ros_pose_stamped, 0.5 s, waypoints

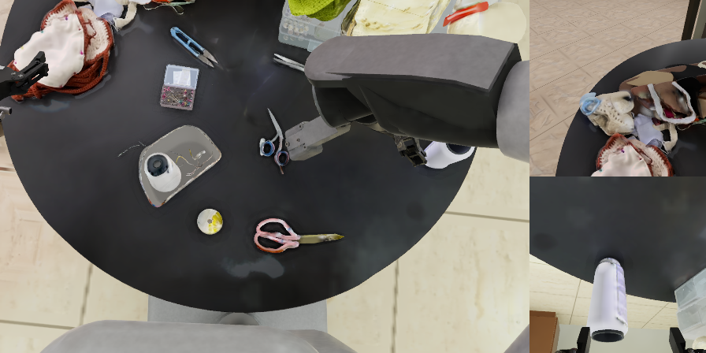R 357 -266 141, 10 -55 -83, 99 16 1, 68. L 457 318 154, 82 -12 -56, -15 -99 -1, 70. Camera 141 -15 841, 20 -4 -98, 0 -100 4
right_pose: {position: {x: 0.3570, y: -0.2660, z: 0.1413}, orientation: {x: 0.623, y: 0.727, z: -0.184, w: 0.225}}
right_gripper: {position: 0.0681}
left_pose: {position: {x: 0.4571, y: 0.3180, z: 0.1542}, orientation: {x: 0.880, y: -0.071, z: 0.468, w: 0.031}}
left_gripper: {position: 0.0704}

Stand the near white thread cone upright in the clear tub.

right_pose: {position: {x: 0.3597, y: -0.2948, z: 0.1407}, orientation: {x: 0.606, y: 0.719, z: -0.220, w: 0.259}}
right_gripper: {position: 0.0684}
